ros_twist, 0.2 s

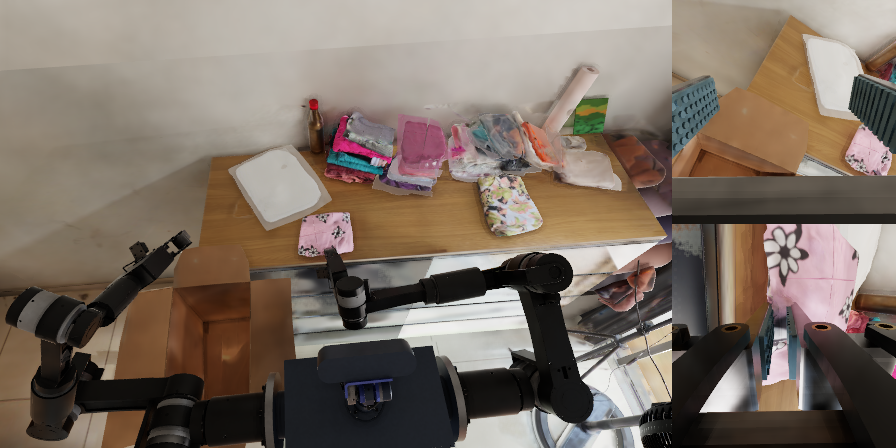R 444 42 343, 80 13 -59, 58 9 81, 9. L 380 419 583, 77 -1 -63, 31 -87 38, 84. Camera -86 49 1345, 54 -3 -84, -9 -100 -2

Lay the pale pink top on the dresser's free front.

right_twist: {linear: {x: -0.002, y: 0.000, z: 0.000}, angular: {x: 0.00, y: 0.00, z: 0.00}}
right_gripper: {position: 0.034}
left_twist: {linear: {x: 0.000, y: 0.000, z: 0.000}, angular: {x: 0.00, y: 0.00, z: 0.00}}
left_gripper: {position: 0.084}
